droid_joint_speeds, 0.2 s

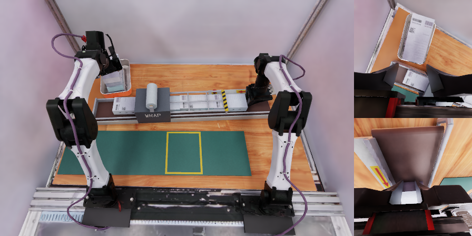R joints 0 138 125 -76 7 87, 467 -293 47, -2 -12 -99, -100 -5 2, 36. L joints 5 114 105 -39 -12 -18, 513 375 185, 64 27 -72, 44 -89 6, 85. Camera -111 20 855, 50 4 -86, 5 -100 -2

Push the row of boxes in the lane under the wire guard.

[0.20, 0.02, 0.05, -0.01, -0.03, 0.20, 0.58, -0.16, -0.32, -0.62, 0.11, -0.53, -0.74, 0.00]
